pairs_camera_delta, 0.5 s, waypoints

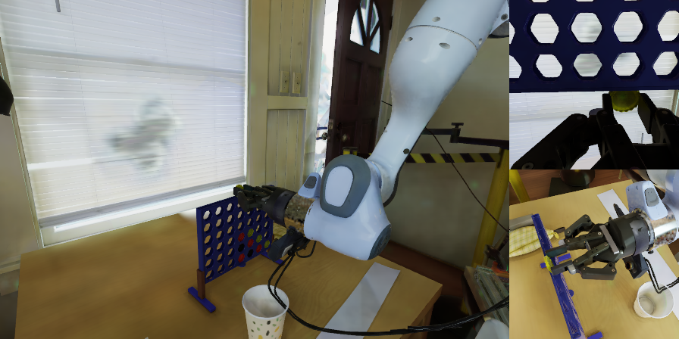R -31 53 669, -71 -21 67, -70 16 -69, 31. Camera 479, 1 -97 -25

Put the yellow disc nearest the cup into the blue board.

position x=+0 y=+1 z=+1 rotation rx=+0.4 ry=+0.1 rz=-0.4 grip=-23
